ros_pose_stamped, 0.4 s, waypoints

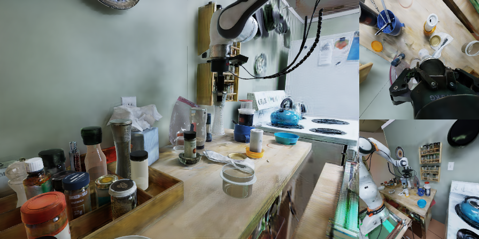R 509 37 240, 1 -1 -100, -60 80 -1, 63. Camera 79 723 301, 68 -70 -19, -72 -70 0
pose: {position: {x: 0.5092, y: 0.0369, z: 0.2395}, orientation: {x: -0.319, y: 0.948, z: -0.005, w: 0.001}}
gripper: {position: 0.0627}

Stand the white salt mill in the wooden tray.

pose: {position: {x: 0.4507, y: 0.1865, z: 0.3173}, orientation: {x: -0.312, y: 0.950, z: 0.003, w: 0.000}}
gripper: {position: 0.0220}
